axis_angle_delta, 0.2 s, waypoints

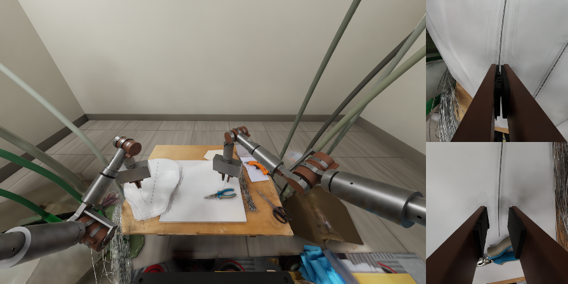R 670 -73 40, 0 0 -100, -40 -92 0, 22. L 621 390 52, -1 4 -100, 33 -94 -5, 2. Base. Camera 152 2 699, 79 0 -61, -1 -100 0

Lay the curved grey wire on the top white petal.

right position: 0.0 0.0 -0.8; rotation: -0.53 0.72 0.45 0.4; gripper: 2.1
left position: 0.2 0.0 -0.4; rotation: -0.92 -0.34 0.18 0.2; gripper: 0.0
base: 0.0 0.0 0.0
